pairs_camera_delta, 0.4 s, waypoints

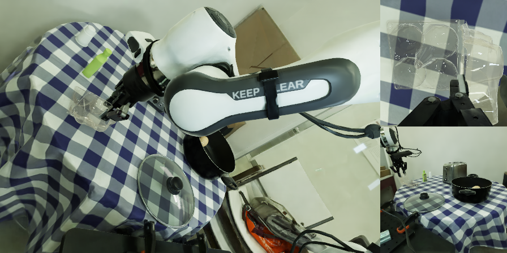R -201 -40 574, -74 39 54, -1 80 -60, 36. Camera 508, 73 -51 -45

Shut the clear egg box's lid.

position x=-8 y=-32 z=+27 rotation rx=-17.0 ry=-11.3 rz=-14.9 grip=-26
